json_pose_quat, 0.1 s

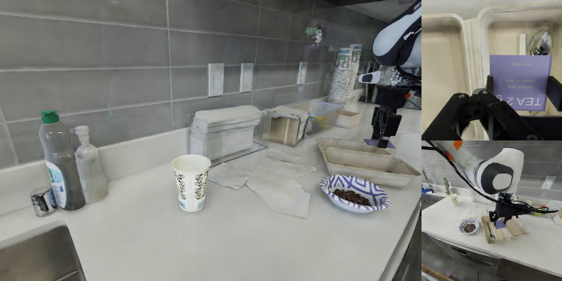R 393 -315 105, -4 2 -100, -50 87 3, 64. Camera 230 488 345, 72 -59 -36, -63 -78 2
{"arm": {"position": [0.393, -0.315, 0.105], "rotation": [0.015, 0.257, -0.966, -0.014], "gripper": 0.064}}

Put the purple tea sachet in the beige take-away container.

{"arm": {"position": [0.401, -0.288, 0.089], "rotation": [0.002, 0.276, -0.961, 0.000], "gripper": 0.063}}
